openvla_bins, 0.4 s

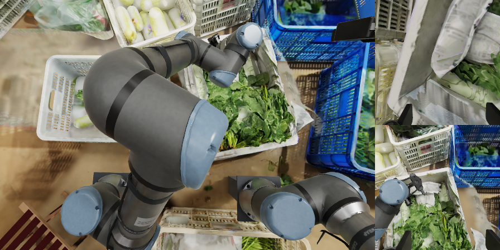R 319 -169 364, 0 -33 94, 100 0 0, 87. L 123 -305 856, -19 -16 97, 52 82 23, 87. Camera 1129, -1 -16 -99

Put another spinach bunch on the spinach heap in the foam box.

128 128 128 128 128 128 255 41 140 126 136 129 47 255
